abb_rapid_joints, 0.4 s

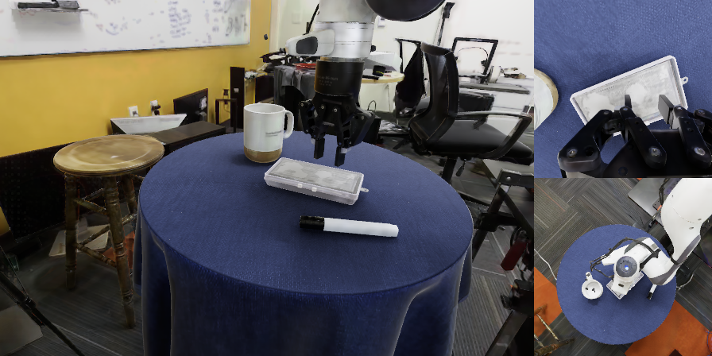R joints 10 24 -11 -131 8 153 -73, 521 -17 61, -3 -1 -100, -90 43 2, 42. Camera 467 502 263, 28 -85 -45, -94 -33 4
MoveAbsJ [9.7,24.4,-10.7,-130.9,8.4,152.9,-73.1], vmax, fine, tool0;
g_MoveTo 41.9;

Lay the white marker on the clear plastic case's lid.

MoveAbsJ [19.1,21.6,-12.8,-135.6,12.2,155.9,-47.5], vmax, fine, tool0;
g_MoveTo 42.4;
